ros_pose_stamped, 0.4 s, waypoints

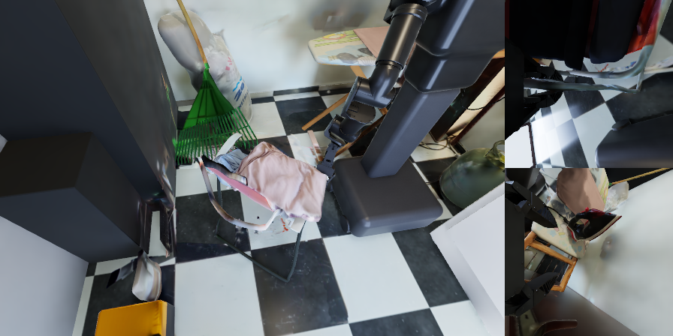R 265 -549 193, 72 38 -58, 49 -87 3, 94. L -205 453 -395, -44 29 -85, -56 -83 1, 19. Camera -780 856 651, 59 -8 -81, -16 -99 -1
right_pose: {position: {x: 0.2645, y: -0.5489, z: 0.1927}, orientation: {x: -0.859, y: -0.232, z: -0.445, w: 0.102}}
right_gripper: {position: 0.0944}
left_pose: {position: {x: -0.2054, y: 0.4527, z: -0.3953}, orientation: {x: -0.920, y: 0.281, z: 0.264, w: 0.077}}
left_gripper: {position: 0.0191}

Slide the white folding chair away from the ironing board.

left_pose: {position: {x: -0.2095, y: 0.4530, z: -0.3964}, orientation: {x: -0.920, y: 0.288, z: 0.255, w: 0.081}}
left_gripper: {position: 0.0000}
